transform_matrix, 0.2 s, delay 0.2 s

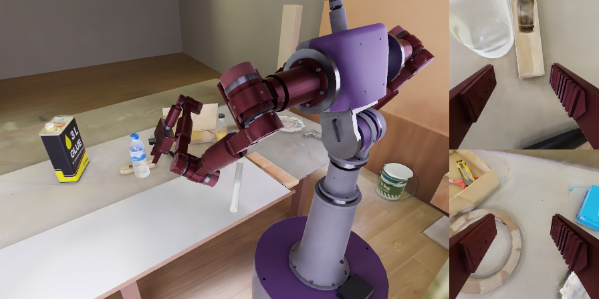R 605 -184 172, 65 16 -74, 25 -97 0, 53. L 600 397 57, 19 43 -88, 94 -34 4, 54. Camera -460 801 804, 67 -51 -55, -61 -79 0
right matrix: 0.720 0.246 0.650 0.605 0.183 -0.969 0.164 -0.184 0.670 0.000 -0.742 0.172; gripper: 0.053
left matrix: 0.279 0.941 0.193 0.600 0.837 -0.337 0.432 0.397 0.471 0.041 -0.881 0.057; gripper: 0.054

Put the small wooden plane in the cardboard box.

right matrix: 0.722 0.242 0.648 0.603 0.179 -0.970 0.162 -0.188 0.668 -0.001 -0.744 0.172
left matrix: 0.271 0.942 0.197 0.603 0.839 -0.331 0.433 0.397 0.473 0.048 -0.880 0.056; gripper: 0.052
